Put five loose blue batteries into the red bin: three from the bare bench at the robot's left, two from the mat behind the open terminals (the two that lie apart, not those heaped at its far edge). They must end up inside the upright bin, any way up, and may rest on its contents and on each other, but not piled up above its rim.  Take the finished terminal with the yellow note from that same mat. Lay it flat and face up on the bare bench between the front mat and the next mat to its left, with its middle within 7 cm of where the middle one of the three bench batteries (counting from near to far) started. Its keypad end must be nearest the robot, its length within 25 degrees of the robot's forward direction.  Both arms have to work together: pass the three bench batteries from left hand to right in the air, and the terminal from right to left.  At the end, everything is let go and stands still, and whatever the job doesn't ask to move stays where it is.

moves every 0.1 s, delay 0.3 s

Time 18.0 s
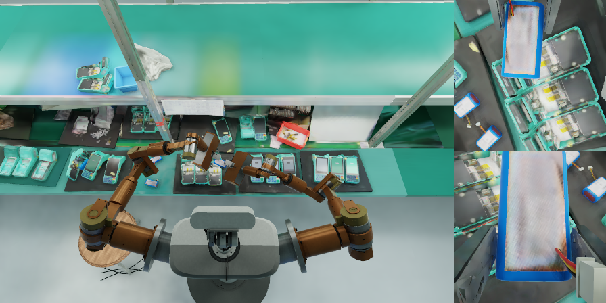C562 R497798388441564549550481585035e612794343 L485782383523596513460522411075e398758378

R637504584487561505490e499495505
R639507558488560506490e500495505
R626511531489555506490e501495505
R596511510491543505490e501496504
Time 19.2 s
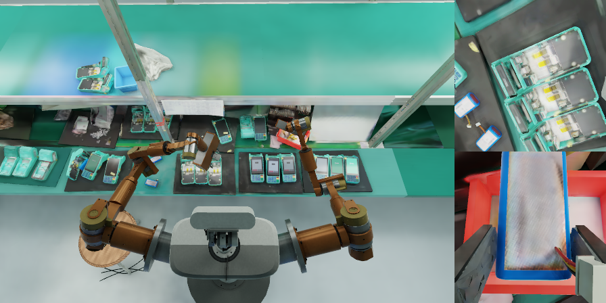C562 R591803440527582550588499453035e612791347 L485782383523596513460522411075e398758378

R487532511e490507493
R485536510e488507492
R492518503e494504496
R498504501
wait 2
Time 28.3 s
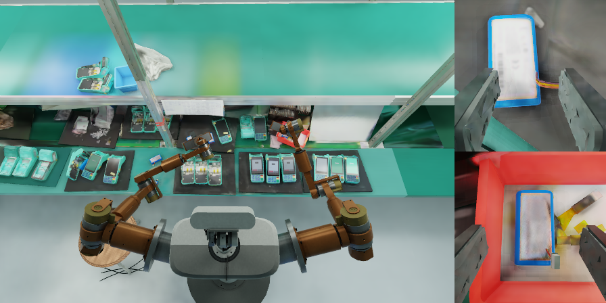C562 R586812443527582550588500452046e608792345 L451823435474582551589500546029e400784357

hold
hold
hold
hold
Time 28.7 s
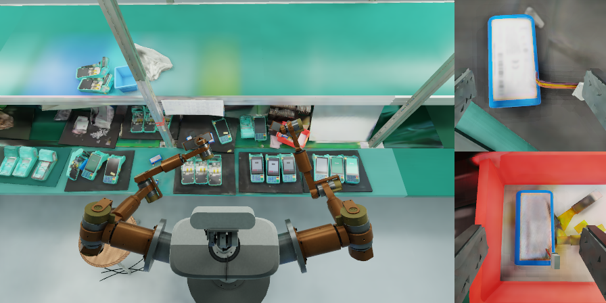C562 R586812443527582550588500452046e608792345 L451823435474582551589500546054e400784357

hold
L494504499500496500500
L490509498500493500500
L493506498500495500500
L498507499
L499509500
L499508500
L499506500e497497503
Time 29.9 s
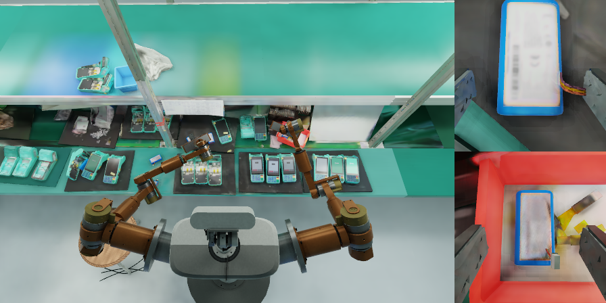C562 R586812443527582550588500452046e608792345 L448829434470582549585500552054e399785356

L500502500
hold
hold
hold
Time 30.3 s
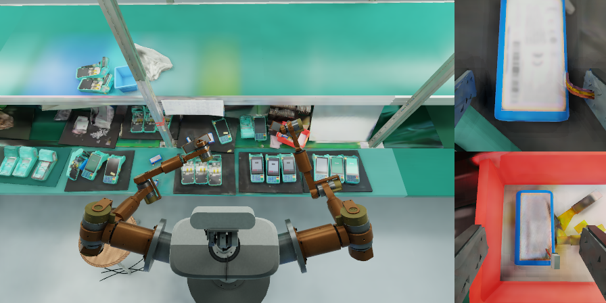C562 R586812443527582550588500452046e608792345 L448830435470582548585500553054e399785356

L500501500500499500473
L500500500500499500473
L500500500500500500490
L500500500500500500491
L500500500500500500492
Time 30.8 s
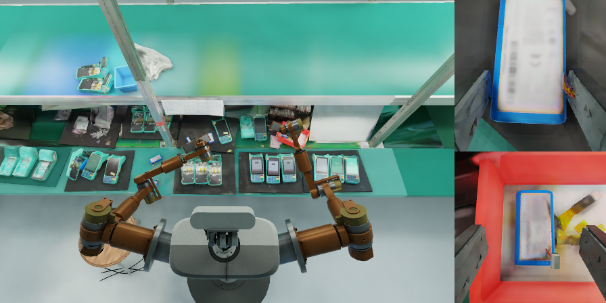C562 R586812443527582550588500452046e608792345 L448831435470582548585500553037e399785356

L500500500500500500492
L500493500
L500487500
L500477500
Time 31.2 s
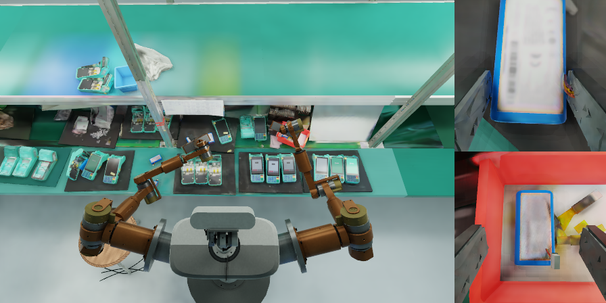C562 R586812443527582550588500452046e608792345 L448831435470582548585500553037e399785356

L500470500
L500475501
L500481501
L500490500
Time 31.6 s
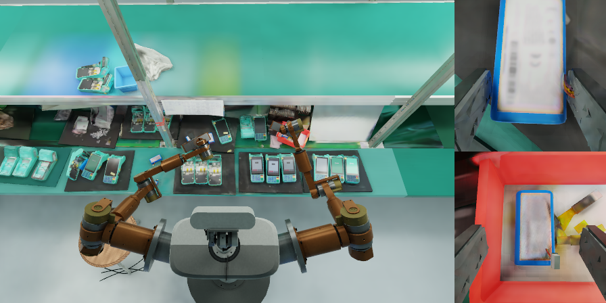C562 R586812443527582550588500452046e608792345 L448824434469582548585501553037e399784358

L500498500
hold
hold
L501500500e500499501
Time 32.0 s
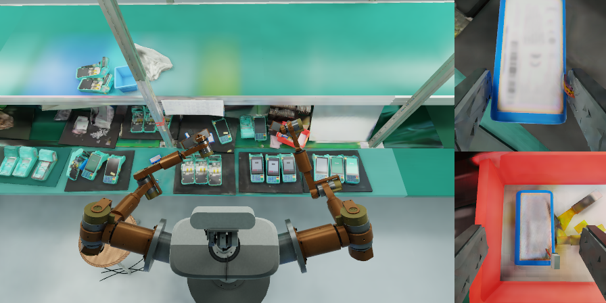C562 R586812443527582550588500452046e608792345 L448817434470582549585500553037e399781360

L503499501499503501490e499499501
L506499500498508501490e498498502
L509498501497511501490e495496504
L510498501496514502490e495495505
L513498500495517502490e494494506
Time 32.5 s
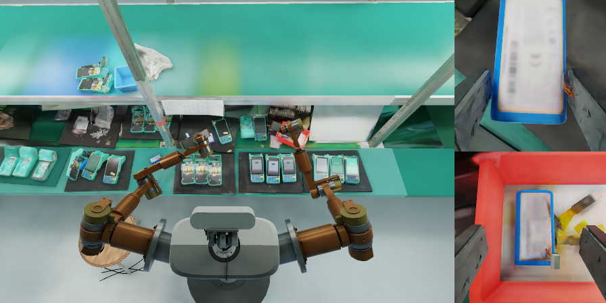C562 R586812443527582550588500452046e608792345 L449817434471583548587502550037e399781360

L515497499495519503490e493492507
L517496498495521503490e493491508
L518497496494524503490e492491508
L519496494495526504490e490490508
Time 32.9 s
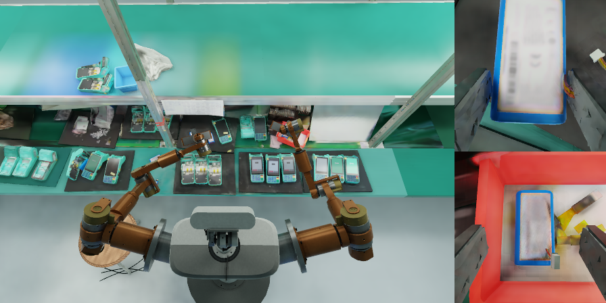C562 R586812443527582550588500452046e608792345 L454817434480585548596507528037e396779362

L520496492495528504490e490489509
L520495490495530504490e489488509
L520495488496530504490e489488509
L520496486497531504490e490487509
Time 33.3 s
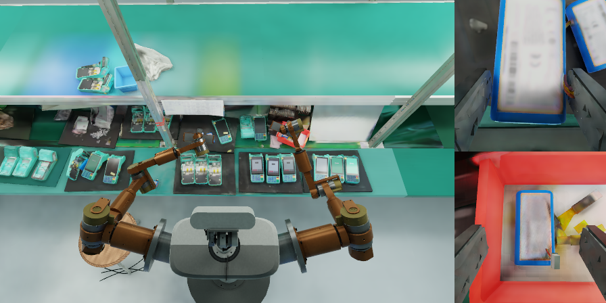C562 R586812443527582550588500452046e608792345 L462815432493588546598514489037e393775366

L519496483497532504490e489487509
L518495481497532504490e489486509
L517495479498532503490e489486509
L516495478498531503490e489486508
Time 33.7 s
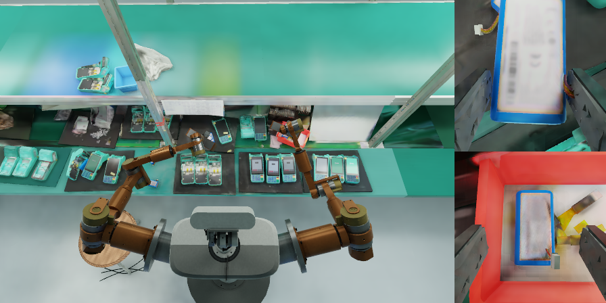C562 R586812443527582550588500452046e608792345 L471814426509591541581517444037e388770369

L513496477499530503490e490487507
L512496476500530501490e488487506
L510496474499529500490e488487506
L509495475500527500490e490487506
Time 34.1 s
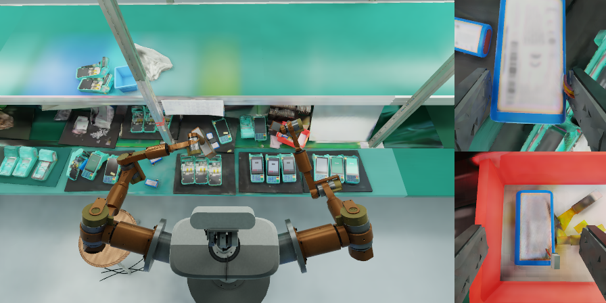C562 R586812443527582550588500452046e608792345 L478812416522593530543519412037e383764373

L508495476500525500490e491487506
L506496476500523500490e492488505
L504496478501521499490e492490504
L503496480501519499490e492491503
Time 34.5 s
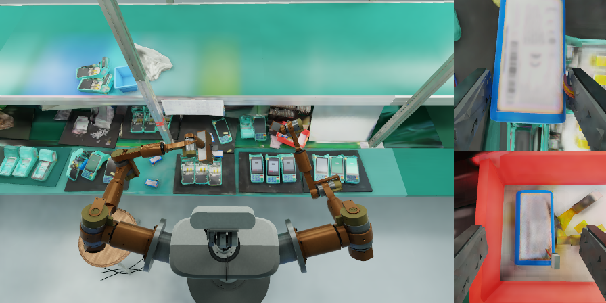C562 R586812443527582550588500452046e608792345 L483810405532593518501519402037e379759375

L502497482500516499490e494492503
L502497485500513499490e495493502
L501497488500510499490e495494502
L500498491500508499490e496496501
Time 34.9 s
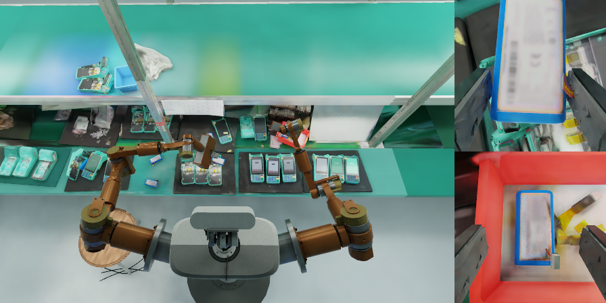C562 R586812443527582550588500452046e608792345 L484808395537593508471520406037e375755377

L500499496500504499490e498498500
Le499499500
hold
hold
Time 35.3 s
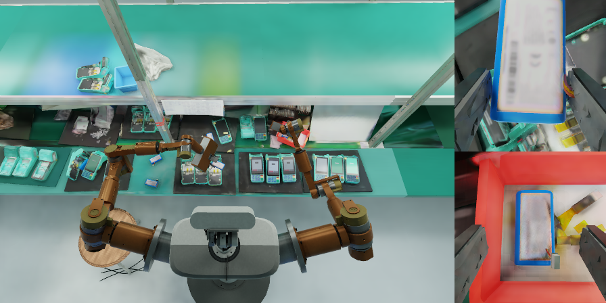C562 R586812443527582550588500452046e608792345 L485808390539592503458520412037e374753378

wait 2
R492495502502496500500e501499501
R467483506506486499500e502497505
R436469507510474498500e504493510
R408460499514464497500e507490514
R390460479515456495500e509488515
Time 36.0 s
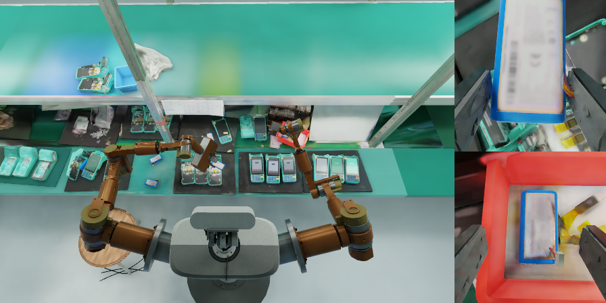C562 R583810444525581553590501457046e609792346 L485808390539592502457520412037e374753378

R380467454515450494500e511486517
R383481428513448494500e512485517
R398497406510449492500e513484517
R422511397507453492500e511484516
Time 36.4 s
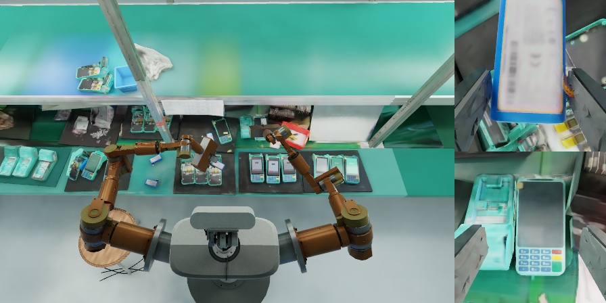C562 R540794439490567573599498515046e612788351 L485808390539592502457520412037e374753378

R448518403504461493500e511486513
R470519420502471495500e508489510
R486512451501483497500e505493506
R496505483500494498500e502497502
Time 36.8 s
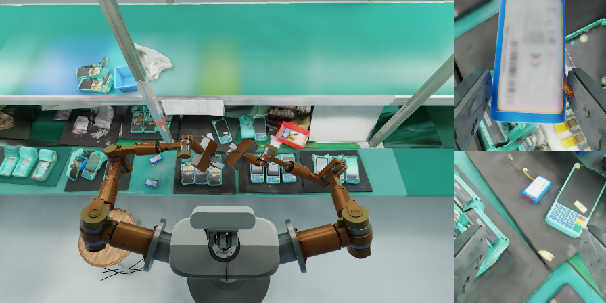C562 R500794400446562558562483576046e617782357 L485808390539592502457520412037e374753378

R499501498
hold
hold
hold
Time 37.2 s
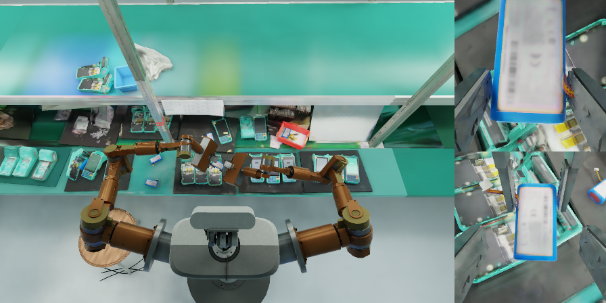C562 R494799383438564545543480588046e619779360 L485808390539592502457520412037e374753378

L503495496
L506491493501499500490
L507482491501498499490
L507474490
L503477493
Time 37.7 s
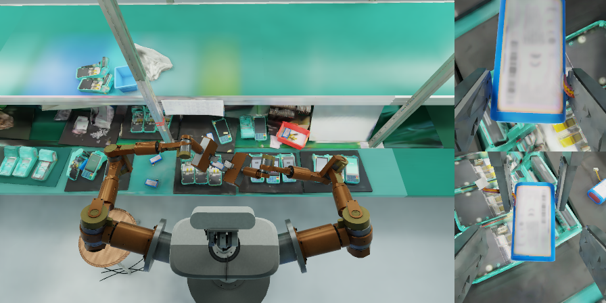C562 R494799383438564545543480588046e619779360 L485807389539592503458520412037e374752378

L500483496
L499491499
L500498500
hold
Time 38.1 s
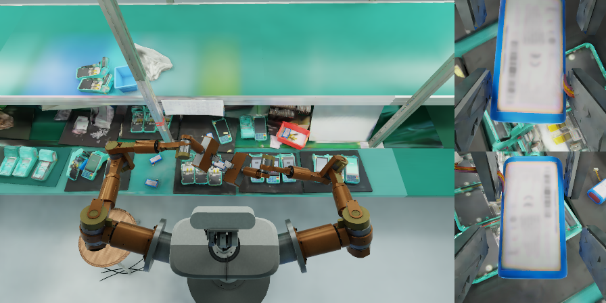C562 R494799383438564545543480588046e619779360 L487797385540592504459521411037e376749380

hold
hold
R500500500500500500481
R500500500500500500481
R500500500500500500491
